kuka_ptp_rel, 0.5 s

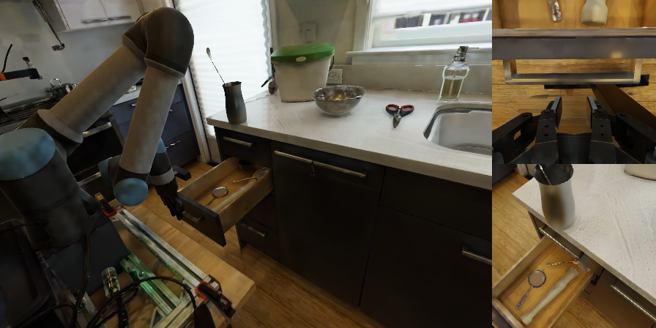R joints -196 -28 152 -215 -90 -16, 281 60 -207, 0 1 -100, 0 -100 -1, 31. Camera -5 -643 367, 60 62 -51, 65 -74 -14

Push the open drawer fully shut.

PTP_REL {A1 -0.11, A2 -0.25, A3 0.03, A4 0.23, A5 0.00, A6 -0.11}
